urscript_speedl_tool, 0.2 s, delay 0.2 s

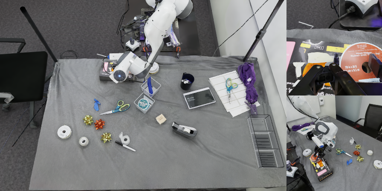R -125 1290 892, 0 71 70, 100 -1 1, 55. Camera 1392, 0 89 45, 100 0 0

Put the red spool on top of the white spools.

speedl(in_tool([-0.001, -0.002, 0.001, 0.00, 0.00, 0.00]), a=5)
rq_move(96)
